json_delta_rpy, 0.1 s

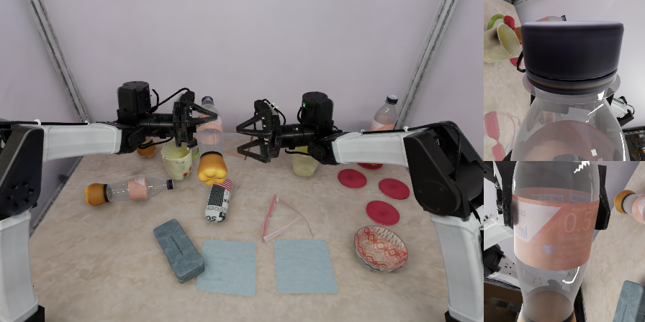R 403 6 232, -8 100 -4, 39 0 -92, 94. L 436 82 251, 11 -99 -9, -27 -11 95, 62. Camera -170 3 654, 76 0 -65, 0 -100 0

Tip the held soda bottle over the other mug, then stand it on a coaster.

{"right": {"grip": 1.00}, "left": {"position": {"x": 1.8, "y": -14.9, "z": -1.8}, "rotation": {"roll": 0.0, "pitch": 0.3, "yaw": 0.1}, "grip": 0.35}}
